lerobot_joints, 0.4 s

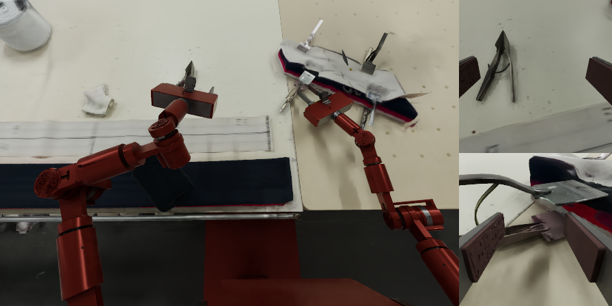R joints 144 -84 -107 -38 69 28 -55, 732 -182 29, 84 46 -29, 48 -88 0, 51. L joints 3 68 -7 -95 -40 75 -63, 630 246 185, 78 -9 -62, -18 -98 -9, 94. Camera 234 136 716, 30 0 -95, 1 -100 0
{"right_j1.pos": 143.7, "right_j2.pos": -83.7, "right_j3.pos": -107.4, "right_j4.pos": -37.7, "right_j5.pos": 68.9, "right_j6.pos": 27.7, "right_j7.pos": -54.7, "right_grip.pos": 55, "left_j1.pos": 2.8, "left_j2.pos": 67.8, "left_j3.pos": -7.2, "left_j4.pos": -95.0, "left_j5.pos": -40.3, "left_j6.pos": 74.6, "left_j7.pos": -62.5, "left_grip.pos": 100}

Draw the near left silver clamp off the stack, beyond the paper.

{"right_j1.pos": 140.0, "right_j2.pos": -81.1, "right_j3.pos": -106.4, "right_j4.pos": -47.0, "right_j5.pos": 62.3, "right_j6.pos": 31.1, "right_j7.pos": -46.9, "right_grip.pos": 53, "left_j1.pos": 3.1, "left_j2.pos": 67.3, "left_j3.pos": -6.9, "left_j4.pos": -94.9, "left_j5.pos": -40.0, "left_j6.pos": 74.3, "left_j7.pos": -62.0, "left_grip.pos": 100}
